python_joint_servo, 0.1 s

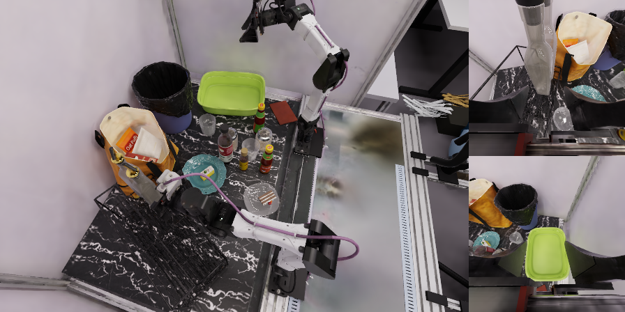R joints -41 89 105 -40 -48 -18, 378 -472 404, 95 18 -26, 18 -98 -1, 86. L joints -5 78 58 9 8 2, 443 249 273, 96 -22 -18, -22 -97 -2, 83. Camera 142 451 972, 15 -49 -86, -96 -28 0
right.servo_j([-0.710, 1.547, 1.829, -0.705, -0.844, -0.311])
right.gripper.move(0.086)
left.servo_j([-0.086, 1.357, 1.008, 0.165, 0.135, 0.041])
left.gripper.move(0.083)

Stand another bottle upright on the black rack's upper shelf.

left.servo_j([-0.159, 1.256, 0.889, 0.164, 0.139, 0.044])
left.gripper.move(0.084)
